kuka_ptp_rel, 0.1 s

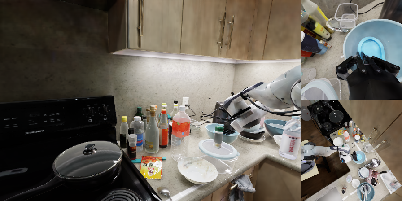R joints -22 67 -3 -63 65 155 122, 812 -339 74, 67 7 -74, -20 -94 -27, 13. Camera 172 475 490, 89 -42 -20, -42 -91 2

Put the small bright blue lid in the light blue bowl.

PTP_REL {A1 -0.04, A2 0.28, A3 0.18, A4 0.14, A5 0.22, A6 0.29, A7 -0.37}
GRIP(0.0)
